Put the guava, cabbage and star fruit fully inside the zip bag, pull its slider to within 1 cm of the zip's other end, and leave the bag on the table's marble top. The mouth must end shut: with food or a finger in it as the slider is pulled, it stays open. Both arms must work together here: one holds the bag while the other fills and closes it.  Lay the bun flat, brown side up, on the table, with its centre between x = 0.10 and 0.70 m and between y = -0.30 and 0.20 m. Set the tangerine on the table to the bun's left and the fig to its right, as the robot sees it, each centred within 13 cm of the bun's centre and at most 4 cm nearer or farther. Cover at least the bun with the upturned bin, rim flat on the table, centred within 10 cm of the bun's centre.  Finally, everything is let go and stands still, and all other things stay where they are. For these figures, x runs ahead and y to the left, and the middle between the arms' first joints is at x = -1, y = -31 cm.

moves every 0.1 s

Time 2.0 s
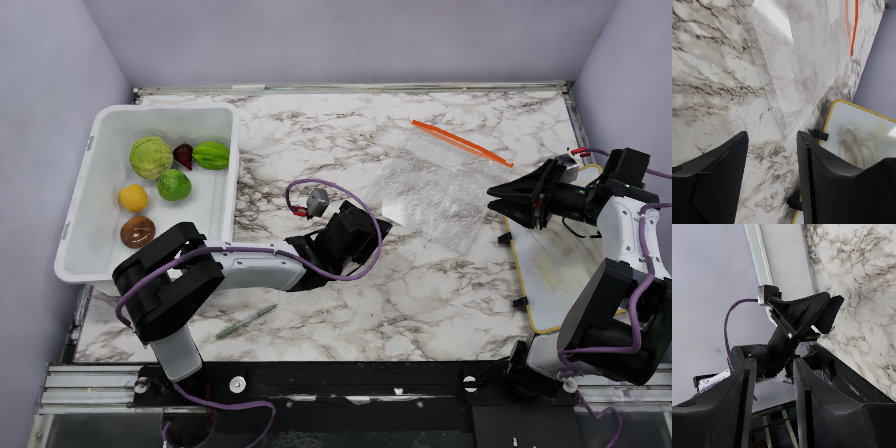C560 R565683366421529554521596479031 L519718368535555576546420537038

R499486500506497502500 L541521525493479478500
R499487500506497502500 L535521524494482481500
R499488500505498502500 L526515520497487485500
R499492500503499501500 L520509516499491488500
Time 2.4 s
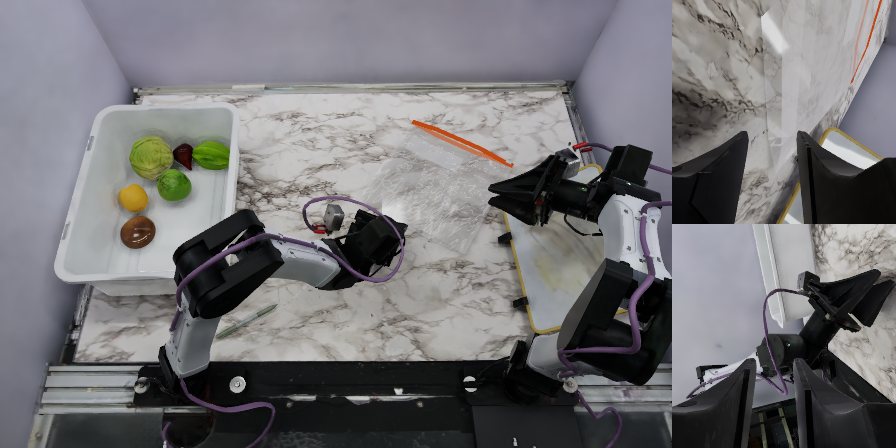C560 R565681366419526553520597483031 L527729372530558576530419550038

R500496499 L514500512501494491500
R500498500 L511494510503496493500
L510490509504497495500
L508488508504498496500
